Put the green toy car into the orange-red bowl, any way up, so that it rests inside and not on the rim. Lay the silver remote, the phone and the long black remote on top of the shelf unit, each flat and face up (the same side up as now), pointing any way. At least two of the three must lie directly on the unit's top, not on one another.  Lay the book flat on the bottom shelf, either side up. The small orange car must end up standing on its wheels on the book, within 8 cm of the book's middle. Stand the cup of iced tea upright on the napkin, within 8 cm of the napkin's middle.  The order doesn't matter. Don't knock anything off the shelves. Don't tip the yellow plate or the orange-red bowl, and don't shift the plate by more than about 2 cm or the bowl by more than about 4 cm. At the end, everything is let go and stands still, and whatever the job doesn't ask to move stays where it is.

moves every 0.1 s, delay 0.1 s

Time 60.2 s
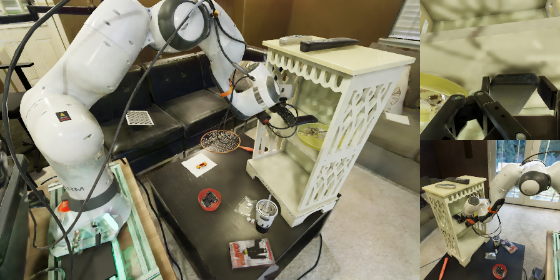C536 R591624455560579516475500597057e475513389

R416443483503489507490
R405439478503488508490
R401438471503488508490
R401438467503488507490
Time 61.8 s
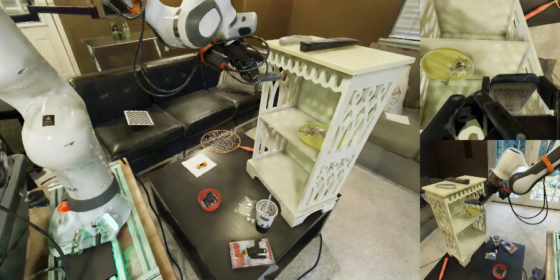C536 R536560428548583528453497588057e418472343

R499413449501504493490
R510415453501505493490
R529423461501505493490
R545430466501505494490
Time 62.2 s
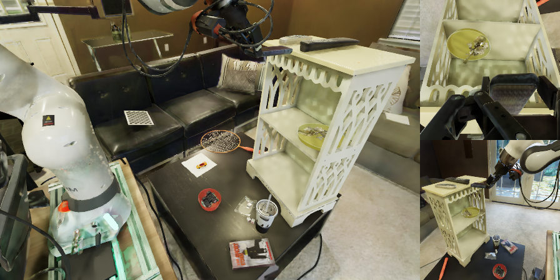C536 R535535414554580526455501590057e403474333

R565449476501504495490
R580464483501504497490
R594485493501502499490
R603501500
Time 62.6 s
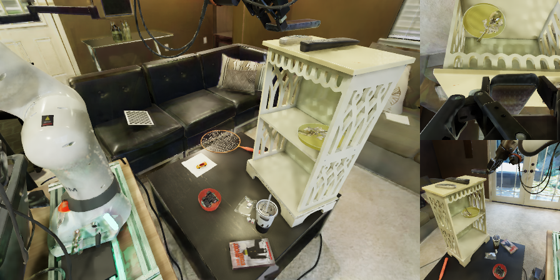C536 R549520406558577526458502591057e408473334

R605515506501500500490
R604522511501499500490
R592526514
R580526514502499498490
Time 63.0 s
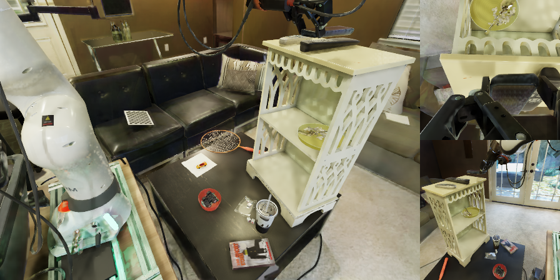C536 R574526406555579526456501590057e428472344

R560521512502500497490
R545516509502500496490
R529509505502501496490
R519505502502501496490
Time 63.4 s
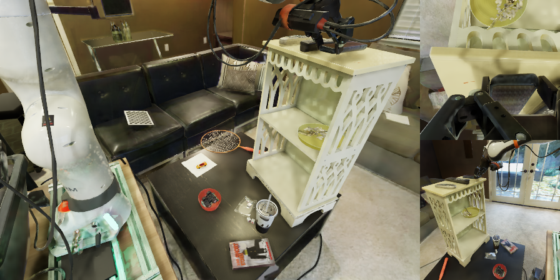C536 R590537410553580527454500589057e444475353

R513501499502502496490
R510499497502502496490
R509499497502502496490
R508500496502502496490
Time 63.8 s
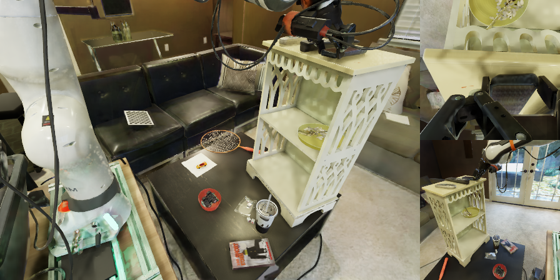C536 R591539411553580528454500589057e447476354

R507501496501502496490
R506501496501503497490
R506500496501503497490
R505500495501503497490
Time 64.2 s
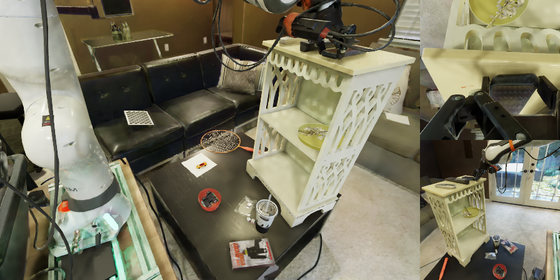C536 R592539411554579528454500589057e447476354

R505500495501503497490
R505500495501503497490
R505500495501503497490
R504499496501502498490
R502498498
R501497499
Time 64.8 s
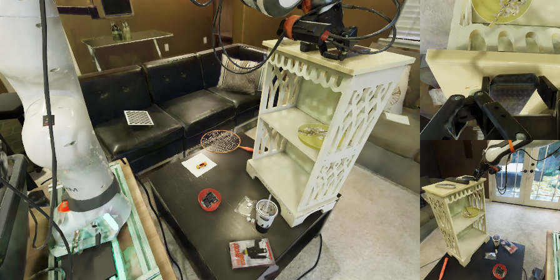C536 R593540410556578528455500589057e447476354

R500497501
R500497501
R499498501
R499498500
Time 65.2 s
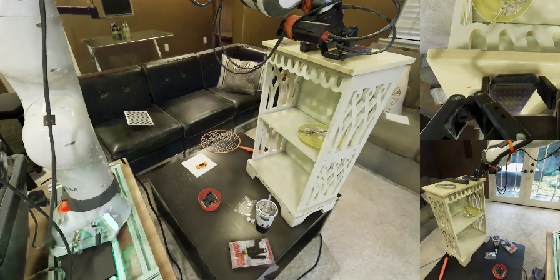C536 R594540410556578528455500590057e447476354

hold
hold
hold
hold
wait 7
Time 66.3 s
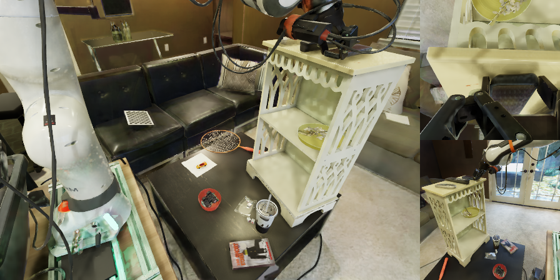C536 R593539410556578528456500590057e447476354

hold
R500501500500500500518
R500501500500500500518
R500501500500500500518
R500502500500500500512
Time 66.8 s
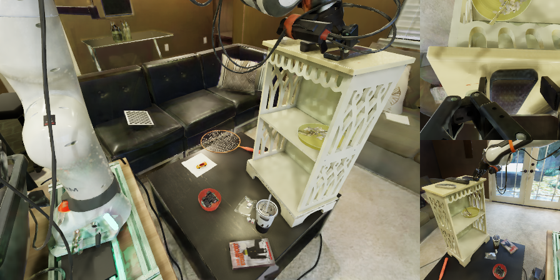C536 R593539410557578528456500590067e447476354

R492490496499501501500
R485478492
R468476484498502504500
R452480476497503507500
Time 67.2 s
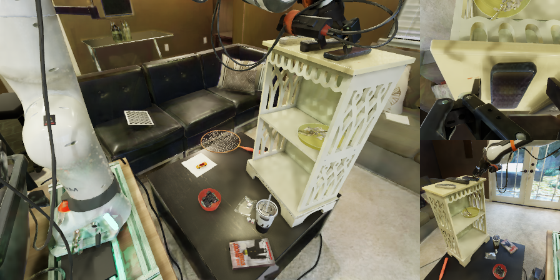C536 R593535409557577528456500590075e445475353

R437502468495505511500
R427523463494506513500
R428551463494507514509
R432570465494507514509
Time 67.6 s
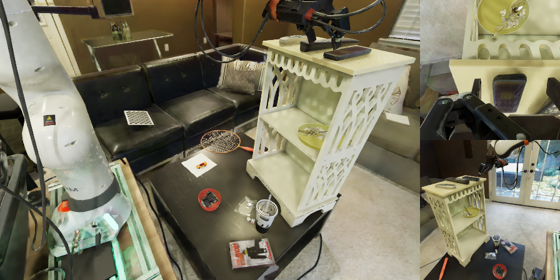C536 R578533402552582522460500592076e434472346

R442585469494506514507
R451591473494506514500
R462594477494505512500
R471593480494505510500
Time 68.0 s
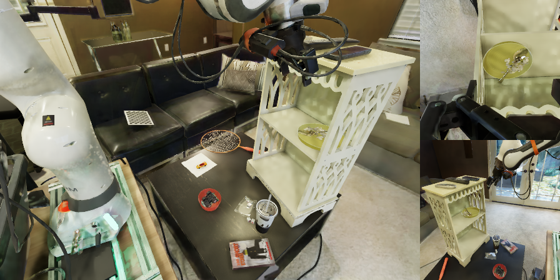C536 R562557393540591515465500594084e428472342

R479595483495505508500
R485597484495504508500
R489599485494504508500
R492600484494504507500
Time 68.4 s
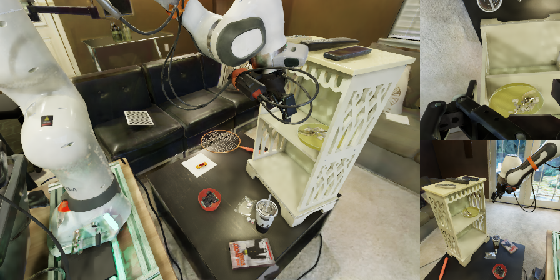C536 R553583388531595510469501595084e434472345

R495601484493504507500
R496601483493503506500
R497602482493503506500
R497602481493503505500
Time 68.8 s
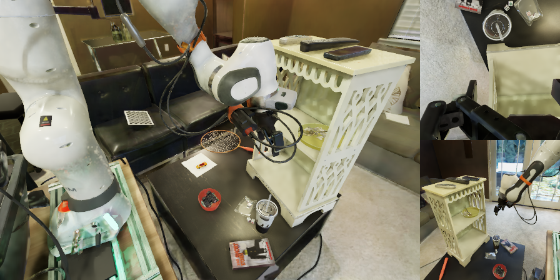C536 R549611384524597503471504596084e448477353

R498603479492503505500
R499603479492503504500
R501603479491502503500
R502604480490502503500
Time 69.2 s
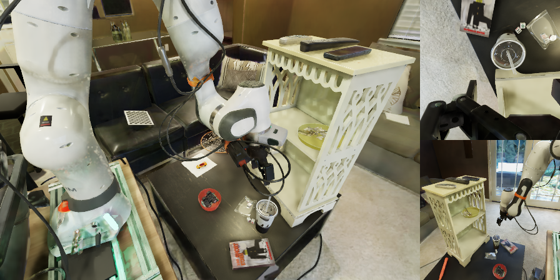C536 R544642377518598495474509596084e467490364

R502605480490501502500
R503606479490501502500
R503606478490501501500
R504607476490501501500
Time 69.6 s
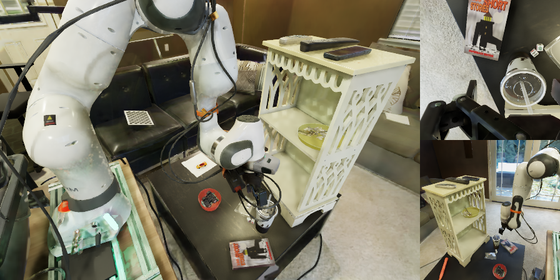C536 R541666372514598488474516595084e480506374

R504606476490501500500
R504606477490501499500
R505597480491500498500
R506589484492500498500
